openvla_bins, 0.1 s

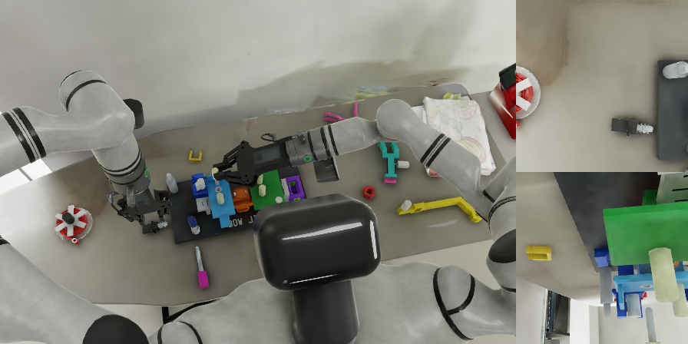R -72 0 832, -93 26 25, 12 88 -47, 12. L -193 80 794, 0 48 88, 97 -19 11, 29. Camera 870, 0 -48 -88

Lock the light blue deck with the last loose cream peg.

128 129 130 127 128 128 0 128 128 128 128 128 128 121
